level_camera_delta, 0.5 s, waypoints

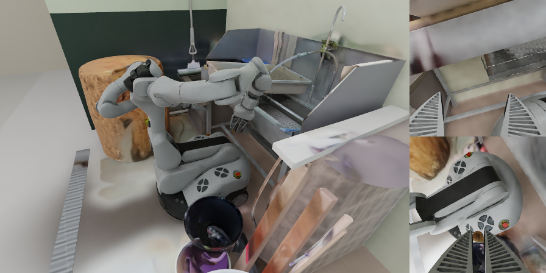R 161 616 966, -28 94 21, 95 29 -5, 21. L -15 665 1397, 87 34 34, 25 28 -93, 119. Camera 1314, 0 56 83, 100 0 0

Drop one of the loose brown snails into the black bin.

R458666378470503513495
